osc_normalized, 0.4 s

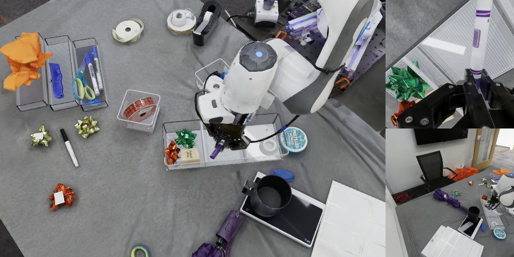R 564 39 43, 16 -2 -99, -22 97 -6, 15. Camera 863 257 863, -30 -34 -89, -75 66 0

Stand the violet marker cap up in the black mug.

[0.036, 0.099, 0.326, 0.070, 0.034, 0.126, 1.00]
